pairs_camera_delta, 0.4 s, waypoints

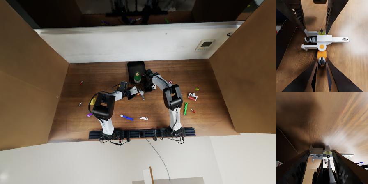R 58 -21 955, -36 44 82, 28 89 -35, 57. L -21 22 952, 68 6 73, 28 90 -33, 21. Camera 910, -1 -37 -93

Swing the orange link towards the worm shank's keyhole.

R: position x=+0 y=-1 z=+0 rotation rx=+0.4 ry=-0.6 rz=-0.1 grip=-41 | L: position x=+3 y=+7 z=-3 rotation rx=-0.6 ry=-5.0 rz=-13.7 grip=-21
